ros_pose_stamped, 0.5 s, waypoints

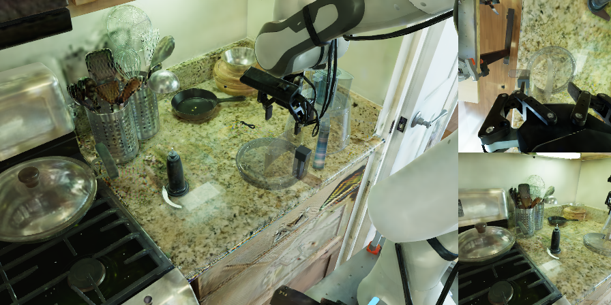R 413 -49 190, 0 0 -100, 98 19 0, 85. Camera -137 531 797, 60 -45 -66, -60 -80 0
pose: {position: {x: 0.4134, y: -0.0487, z: 0.1898}, orientation: {x: -0.636, y: -0.772, z: 0.000, w: 0.000}}
gripper: {position: 0.0853}

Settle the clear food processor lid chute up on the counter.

pose: {position: {x: 0.4125, y: -0.0485, z: 0.1354}, orientation: {x: -0.635, y: -0.772, z: 0.001, w: 0.001}}
gripper: {position: 0.0858}
